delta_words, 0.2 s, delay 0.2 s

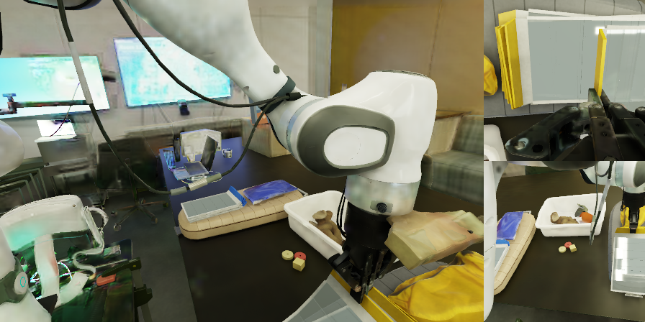R 174 343 318, -6 100 1, -93 -5 -36, 4. Camera 546, -2 29 96, 100 7 0

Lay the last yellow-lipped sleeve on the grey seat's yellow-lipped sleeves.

R right 56 down 50 away 13 tipnear 1 cw 1 tipright 2 close 4
